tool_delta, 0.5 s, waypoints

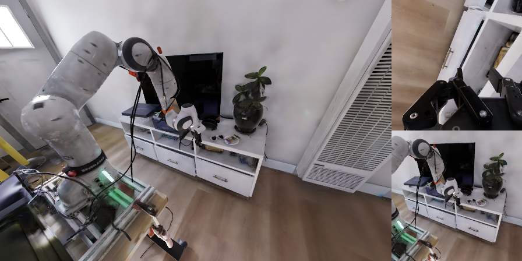R -8 602 753, 19 97 14, 9 -16 98, 46. Camera 1121, -4 54 84, 100 7 0

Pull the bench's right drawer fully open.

R536498559501502522493
